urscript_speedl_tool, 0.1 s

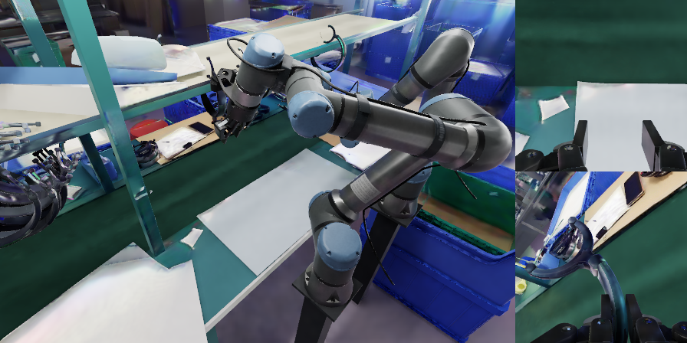R 189 589 1137, -90 38 21, 43 76 48, 13. L -81 421 689, -32 88 36, 72 -3 70, 42. Camera 842, 0 63 78, 100 0 0

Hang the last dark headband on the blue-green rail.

speedl(in_tool([-0.064, -0.244, -0.074, 0.75, -0.09, 0.49]), a=5) # right
rq_move(255) # right
speedl(in_tool([0.000, 0.000, 0.000, 0.00, 0.00, 0.00]), a=5) # left
rq_move(134) # left
